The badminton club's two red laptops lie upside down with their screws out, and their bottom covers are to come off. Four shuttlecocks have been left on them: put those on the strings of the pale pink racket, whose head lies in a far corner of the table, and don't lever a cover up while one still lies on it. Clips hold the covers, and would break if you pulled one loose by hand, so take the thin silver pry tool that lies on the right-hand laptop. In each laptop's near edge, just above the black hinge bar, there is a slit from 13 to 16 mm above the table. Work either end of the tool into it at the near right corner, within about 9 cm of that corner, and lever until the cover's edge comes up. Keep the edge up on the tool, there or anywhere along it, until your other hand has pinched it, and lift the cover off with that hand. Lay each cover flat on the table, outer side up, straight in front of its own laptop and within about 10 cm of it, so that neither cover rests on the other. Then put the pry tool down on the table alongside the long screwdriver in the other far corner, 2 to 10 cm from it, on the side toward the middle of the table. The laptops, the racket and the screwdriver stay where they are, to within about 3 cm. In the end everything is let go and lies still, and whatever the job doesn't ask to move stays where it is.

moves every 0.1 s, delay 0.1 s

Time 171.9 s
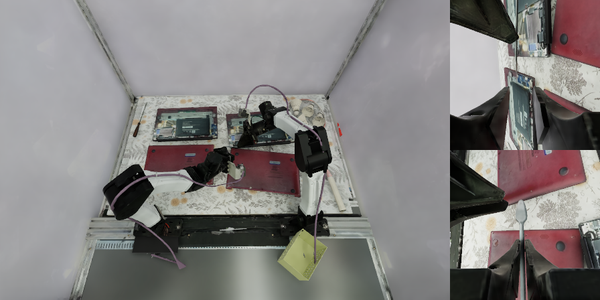C559 R509714383410539482503549587006 L499715376557542570498586449030

L507495514504501498500
L506495514504500498500
L507497515503500498500
L505497513503500498500
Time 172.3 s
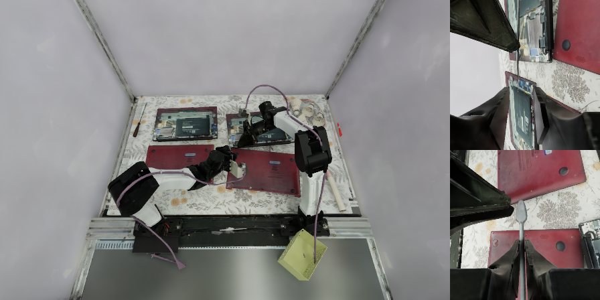C559 R509714383410539482503549587006 L501716378558542570498587450030

L504498513503500498500
L504497512503500498500
L503497512503500498500
L502496510503500498500
